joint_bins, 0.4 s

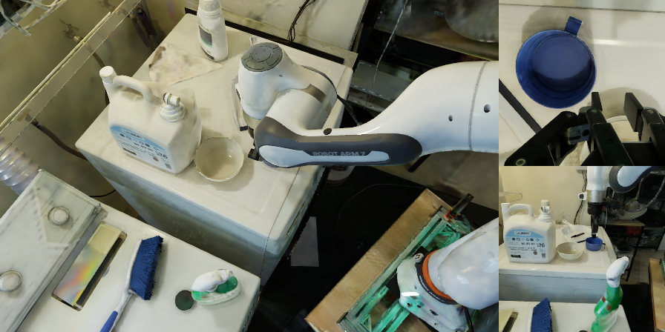R joints -10 -1 28 -122 -4 121 -6, 514 149 243, 0 -7 -100, -43 90 -7, 30. Camera 222 453 969, 35 -30 -89, -65 -76 0

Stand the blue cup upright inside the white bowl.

126 123 125 120 132 132 120 87
